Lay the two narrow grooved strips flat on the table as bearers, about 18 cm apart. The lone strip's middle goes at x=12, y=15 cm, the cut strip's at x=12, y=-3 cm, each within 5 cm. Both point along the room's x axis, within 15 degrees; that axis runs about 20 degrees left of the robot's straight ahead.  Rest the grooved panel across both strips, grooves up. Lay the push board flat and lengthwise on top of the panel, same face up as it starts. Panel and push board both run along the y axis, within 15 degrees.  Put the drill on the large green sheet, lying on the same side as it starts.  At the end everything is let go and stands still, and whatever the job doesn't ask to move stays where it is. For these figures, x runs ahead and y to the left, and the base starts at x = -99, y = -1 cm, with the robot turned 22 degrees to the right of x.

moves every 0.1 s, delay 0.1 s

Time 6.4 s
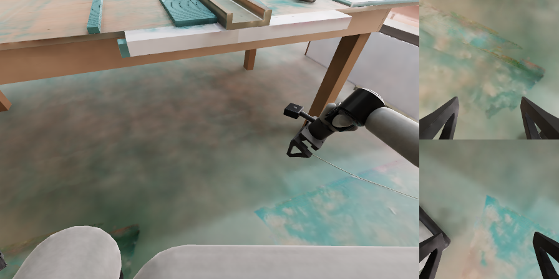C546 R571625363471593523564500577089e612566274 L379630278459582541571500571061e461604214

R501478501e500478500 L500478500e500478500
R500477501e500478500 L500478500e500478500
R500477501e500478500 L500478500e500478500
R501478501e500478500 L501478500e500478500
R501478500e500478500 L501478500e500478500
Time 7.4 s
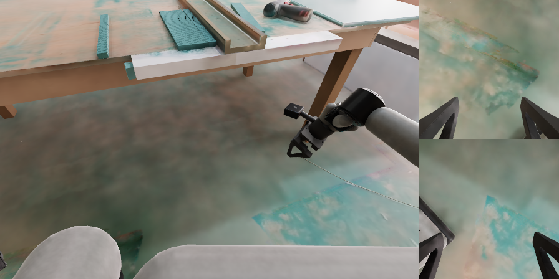C546 R571625363471593523564500577089e612566274 L379630277459582541570500571061e461604214

R500478501e500478500 L500478500e500478500
R500478501e500478500 L500477501e500477500
R500477501e500478500 L500477501e500477500
R500477501e500478500 L501478500e500478500
R500477501e500478500 L501479500e500478500
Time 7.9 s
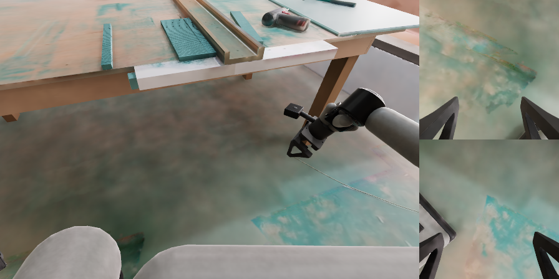C546 R571625363471593523564500577089e612566274 L379630277459582541570500571061e461604214

R500478501e500478500 L500478500e500478501
R501478501e500478500 L500478501e500478501
R500477501e500478500 L501477501e500478501
R500478501e500478500 L500478500e500478500
R500478501e500478500 L500478500e500477500
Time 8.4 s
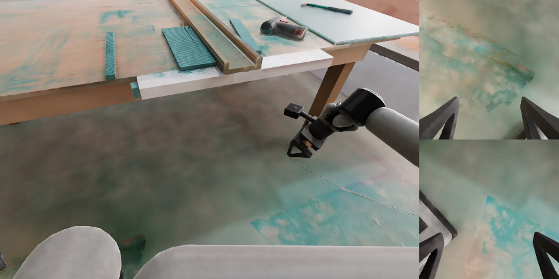C546 R571625363471593523564500577089e612566274 L379630277459582541570500571061e461604214

R500477501e500478500 L500477501e500477500
R500477501e500478500 L500477501e500478501
R500477501e500478500 L500477501e500478501
R500478501e500479500 L500477501e500478500
R500478501e500478500 L501478501e500478500
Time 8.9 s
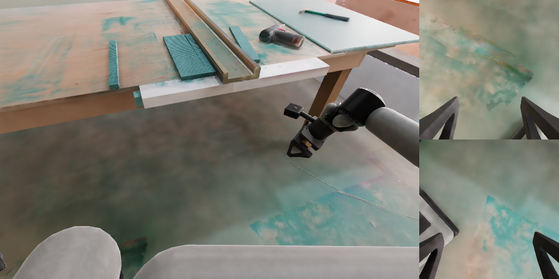C546 R571625363471593523564500577089e612566274 L379630277459582540570501571061e461604214

R500477501e500478500 L500477501e500478500
R500477501e500478500 L500477502e500478501
R500478501e500478500 L500477501e500477500
R501478501e500478500 L501477501e500477500
R500477501e500478500 L501478501e500478500
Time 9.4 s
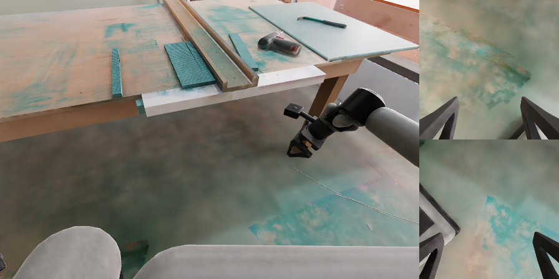C546 R571625363471593523564501577089e612566274 L379630277459582540570501571061e461604214

R500477501e500478500 L500478502e500478501
R500477501e500478500 L500477502e500478501
R500477501e500478500 L501477502e500478500
R501478501e500478500 L500478501e500478500
R501478501e500478500 L501478501e500478500
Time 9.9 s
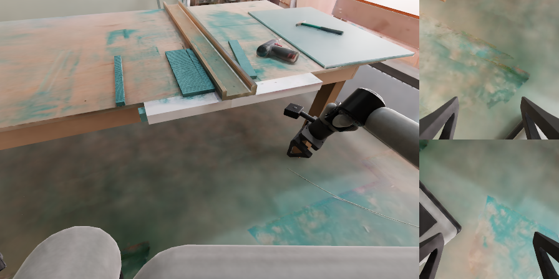C546 R571625363471593523564501577089e612566274 L379630277459582540570500571061e461604214

R500478501e500478500 L501477501e500478500
R500477501e500478500 L500477502e500478501
R500477501e500478500 L500477502e500478501
R500478501e500478500 L501477501e500477500
R501478501e500478500 L501478501e500478500
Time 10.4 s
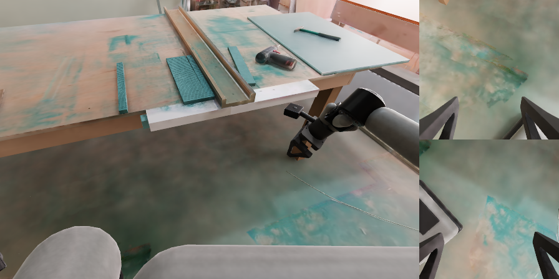C546 R571625363471593523564501577089e612566274 L379630277459582540570500571061e461604214

R500477501e500478500 L500478501e500478500
R500477501e500478500 L500477502e500478501
R500478501e500478500 L501477502e500478501
R500478501e500478500 L501477501e500478500
R500477501e500478500 L501478501e500478500
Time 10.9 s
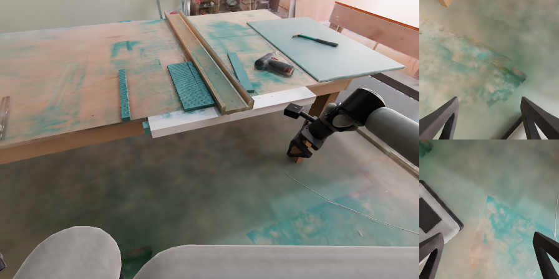C546 R571625363471593523564501577089e612566274 L379630277459582540570500571061e461604214

R500477501e500478500 L500478501e500477500
R500477501e500478500 L500477502e500477500
R500477501e500478500 L500477501e500477500
R500477501e500478500 L500477501e500478501
R501478501e500479500 L500478501e500478501
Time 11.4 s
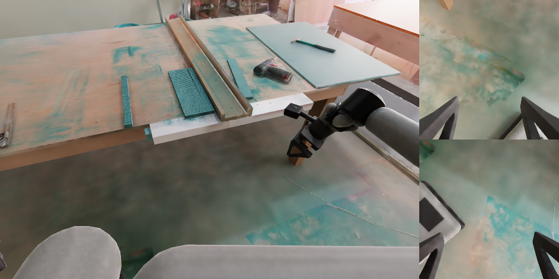C546 R571625363471593523564501577089e612566274 L379630277459582540570500571061e461604214

R501478501e500478500 L501477502e500478500
R501484501e500484500 L501484501e500484500
R500490501e500491500 L500490502e500491501
R500496501e500497500 L500496502e500496501
Re500498500 L501498501e500498500
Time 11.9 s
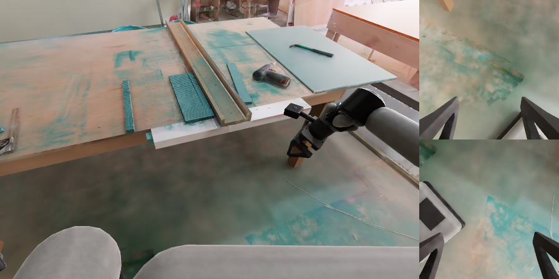C546 R571625363471593523564501577089e612566274 L379630277459582540570500571061e460604214

Re500499500 Le500498500
R501498501e500499500 L500498502e500498501
L500498501
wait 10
B505502497
B509503494
B514504492
B517506492
B518506490
B519506490
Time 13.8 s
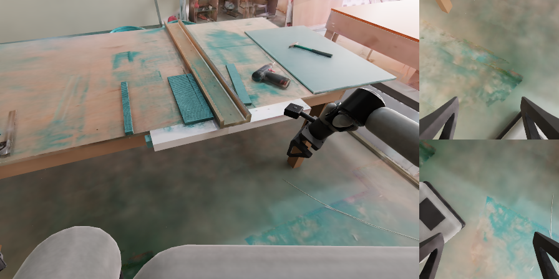C546 R571625363471593523564501577089e612566274 L379630277459582540570500571061e461604214

B519506490
B519506490
B519506490
B519506491
B519506491
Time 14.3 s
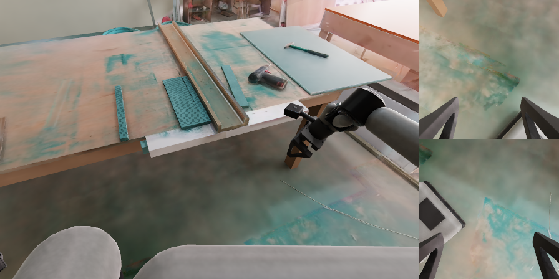C546 R571625363471593523564501577089e612566274 L379630277459582540570500571061e461604214

B518506490
B518506490
B518506490
B519506490
B519506491
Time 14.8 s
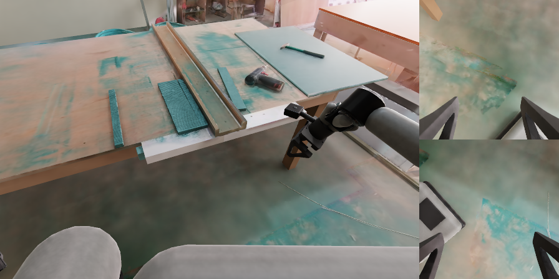C546 R571625363471593523564501577089e612566274 L379630277459582540570500571061e461604214

B519506491
B519506490
B519506490
B518506490
B518506490
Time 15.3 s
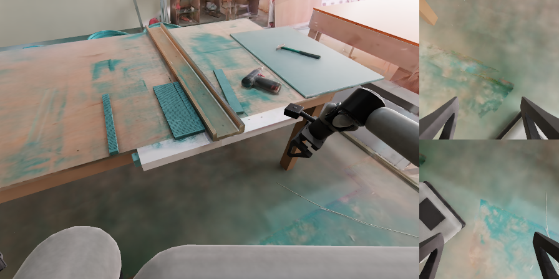C546 R571625363471593523564501577089e612566274 L379630277459582540570500571061e461604214

B518506490
B519506490
B519506490
B519507491
B519507491
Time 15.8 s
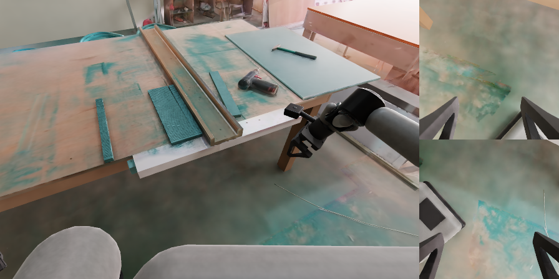C546 R571625363471593523564501577089e612566274 L379630277459582540570500571061e461604214

B519506491
B519506490
B518506490
B518506490
B518506490
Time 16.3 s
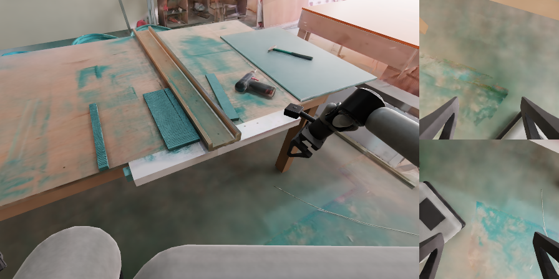C546 R571625363471593523564501577089e612566274 L379630277459582540570500571061e461604214

B518506490
B519506490
B519506490
B519506490
B519506491
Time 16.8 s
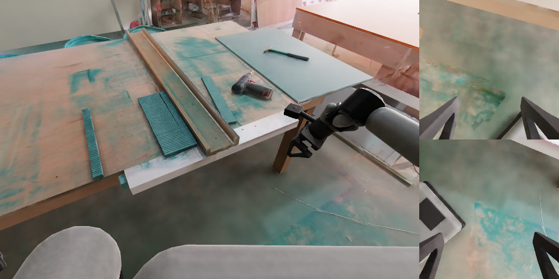C546 R571625363471593523564501577089e612566274 L379630277459582540570500571061e461604214

B518507491
B518507491
B518507490
B519506490
B519506490
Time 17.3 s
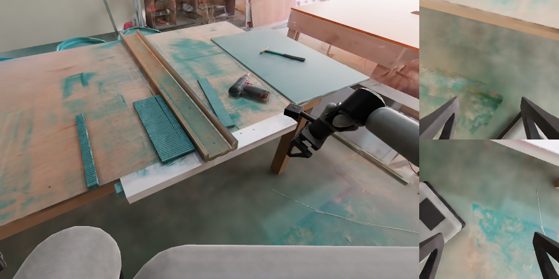C546 R571625363471593523564501577089e612566274 L379630277459582540570500571061e461604214

B519506490
B519506490
B518506490
B518506490
B518506490
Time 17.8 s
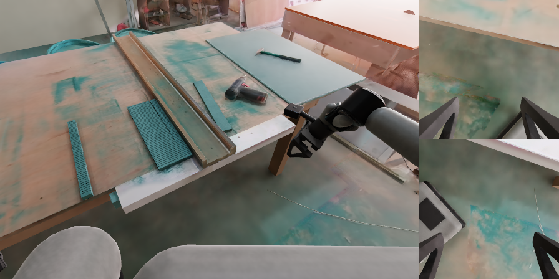C546 R571625363471593523564501577089e612566274 L379630277459582540570500571061e461604214

B518506491
B519506491
B519506491
B519507490
B519507490
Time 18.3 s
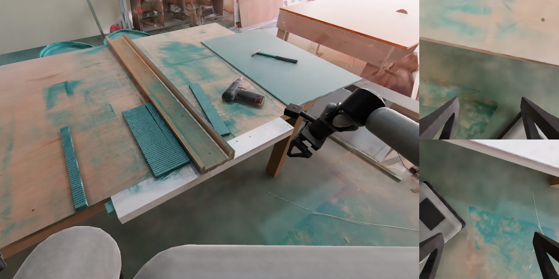C546 R571625363471593523564501577089e612566274 L379630277459582540570500571061e461604214

B518507490
B518506490
B518506490
B518506490
B519506491
